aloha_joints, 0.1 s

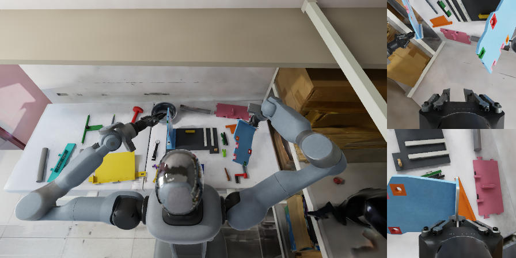R joints 94 44 -140 94 59 -15 -44, 538 -369 180, 34 10 -93, 92 -25 31, 5. L joints 86 2 -72 -131 46 -23 13, 470 124 362, 70 -67 -27, 50 72 -48, 29. Camera -174 -43 1177, 56 1 -83, 1 -100 -1
[1.504, 0.029, -1.261, -2.278, 0.806, -0.397, 0.227, 0.28, 1.638, 0.765, -2.446, 1.640, 1.026, -0.259, -0.764, 0.05]

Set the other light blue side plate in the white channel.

[1.499, 0.072, -1.271, -2.304, 0.926, -0.352, 0.183, 0.29, 1.679, 0.641, -2.395, 1.662, 1.044, -0.237, -0.748, 0.00]
